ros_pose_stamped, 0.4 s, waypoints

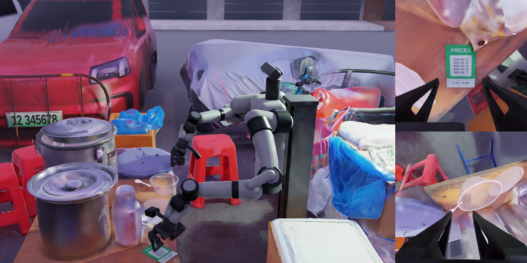R 450 -213 119, 43 16 -89, 14 96 24, 42. L 513 362 54, 23 -23 -95, -71 -71 0, 90. Base. Camera 519 1737 999, -9 -94 -34, -100 10 0
right_pose: {position: {x: 0.4504, y: -0.2126, z: 0.1187}, orientation: {x: 0.096, y: 0.967, z: 0.103, w: 0.211}}
right_gripper: {position: 0.0420}
left_pose: {position: {x: 0.5132, y: 0.3616, z: 0.0544}, orientation: {x: 0.911, y: -0.378, z: 0.152, w: 0.063}}
left_gripper: {position: 0.0896}
base: {forward: 0.0000, left: 0.0000, turn_left: 0.000}

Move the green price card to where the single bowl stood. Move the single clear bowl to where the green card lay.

right_pose: {position: {x: 0.4684, y: -0.2207, z: 0.0884}, orientation: {x: 0.096, y: 0.968, z: 0.093, w: 0.214}}
right_gripper: {position: 0.0432}
left_pose: {position: {x: 0.5143, y: 0.3589, z: 0.0267}, orientation: {x: 0.912, y: -0.377, z: 0.149, w: 0.068}}
base: {forward: -0.0001, left: 0.0000, turn_left: 0.000}
